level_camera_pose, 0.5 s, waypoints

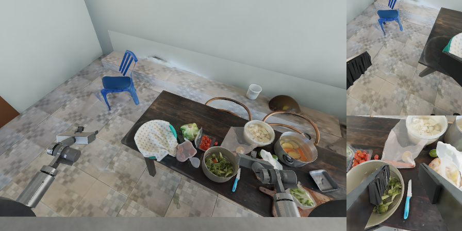R 445 914 433, 21 73 65, 95 1 -32, 41. L -528 862 572, 1 67 74, 100 2 -3, 96. Base. Camera 1178, 0 77 63, 100 0 0
R611729358521573565595501468041 L368716393501567574600502497096 B500500500

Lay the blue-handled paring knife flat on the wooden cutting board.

R603744330530576557588500452041 L368718393
